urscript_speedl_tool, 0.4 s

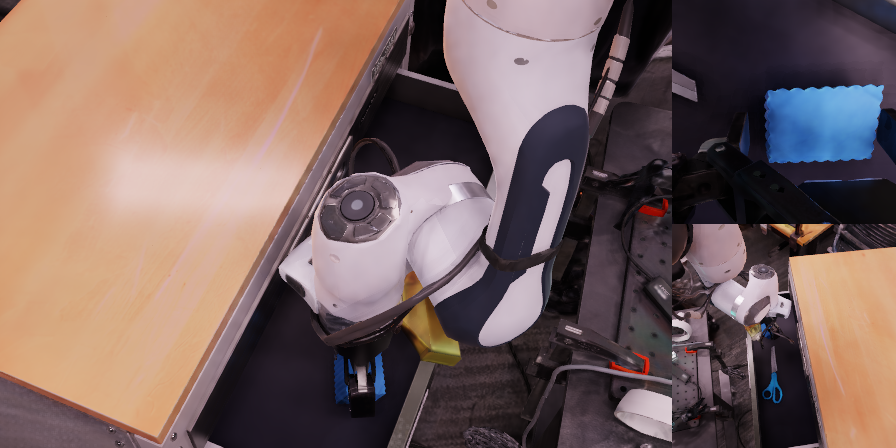R 26 905 399, 1 100 0, 5 0 -100, 79. Camera 713, 0 83 56, 100 0 0

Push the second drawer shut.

speedl(in_tool([0.002, -0.001, -0.052, 0.00, 0.00, 0.00]), a=5)
rq_move(16)
